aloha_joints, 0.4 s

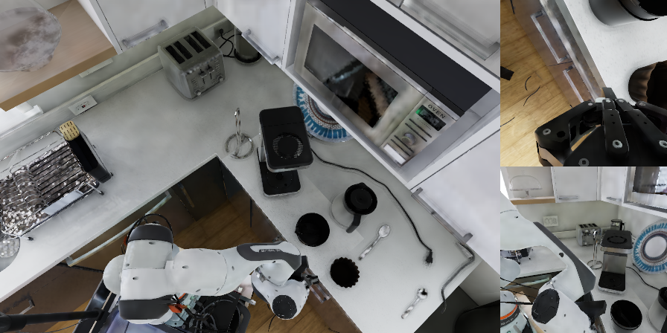R joints -70 -5 2 -148 49 157 37, 207 -465 287, 40 -21 -89, 43 -81 39, 0. Camera 59 -294 1513, 38 15 -91, 36 -93 0
[-1.216, -0.087, 0.031, -2.582, 0.857, 2.737, 0.654, 0.00]

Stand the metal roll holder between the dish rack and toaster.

[-1.167, -0.537, 0.214, -2.753, 0.521, 2.506, 0.806, 0.00]
